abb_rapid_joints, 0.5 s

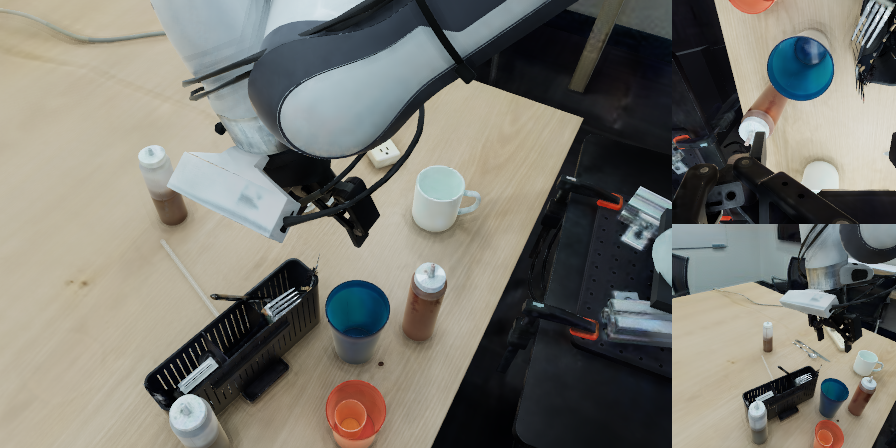R joints 57 19 -32 -113 10 112 122, 463 245 262, -26 -11 -96, 94 -25 -22, 88. Camera 302 597 782, 24 -55 -80, -92 -40 0
MoveAbsJ [57.3,19.0,-31.8,-113.4,10.3,112.4,122.5], vmax, fine, tool0;
g_MoveTo 87.6;

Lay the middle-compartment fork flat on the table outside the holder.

MoveAbsJ [68.1,34.2,-39.0,-102.7,11.8,116.5,146.8], vmax, fine, tool0;
